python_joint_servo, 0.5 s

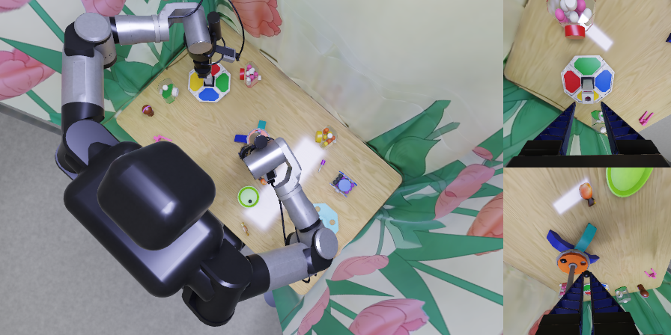R joints -52 -39 52 -116 -55 83 98, 320 -10 125, 10 24 -97, -92 39 0, 13. L joints -68 66 -69 -83 85 75 104, 412 306 120, 1 -1 -100, -76 -65 0, 51. Camera 157 -153 1235, 9 8 -99, 68 -73 0
right.servo_j([-0.911, -0.674, 0.905, -2.017, -0.955, 1.453, 1.716])
right.gripper.move(0.013)
left.servo_j([-1.190, 1.154, -1.207, -1.444, 1.478, 1.312, 1.822])
left.gripper.move(0.051)

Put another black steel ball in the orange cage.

right.servo_j([-0.874, -0.594, 0.897, -1.958, -0.845, 1.468, 1.797])
right.gripper.move(0.007)
left.gripper.move(0.053)
